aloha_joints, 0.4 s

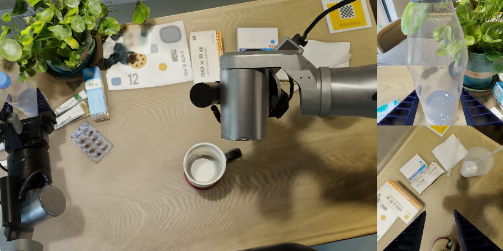R joints -85 -50 78 -107 -64 94 41, 406 -193 202, 29 -37 -88, -79 -62 -1, 52. L joints -11 25 -15 -66 63 -18 122, 528 331 81, 98 5 -17, 5 -100 0, 64. Camera 181 6 1040, 21 -4 -98, -18 -98 0
[-0.195, 0.441, -0.266, -1.150, 1.101, -0.320, 2.129, 0.62, -1.482, -0.880, 1.367, -1.871, -1.111, 1.636, 0.716, 0.50]

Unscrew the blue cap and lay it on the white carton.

[-0.109, 0.395, -0.152, -1.302, 1.139, -0.211, 2.266, 0.23, -1.481, -0.883, 1.367, -1.875, -1.111, 1.636, 0.717, 0.51]
